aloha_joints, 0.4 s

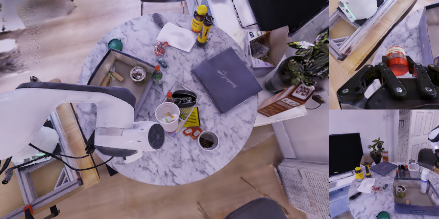R joints -38 9 12 -130 3 100 25, 311 -134 221, -55 35 -76, 73 64 -23, 44. Camera 500 -288 942, 10 20 -98, 90 -44 0
[-0.665, 0.162, 0.208, -2.275, 0.047, 1.751, 0.437, 0.50]

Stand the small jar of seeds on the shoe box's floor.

[-0.509, -0.451, 0.409, -2.627, 0.149, 1.892, 0.884, 0.04]
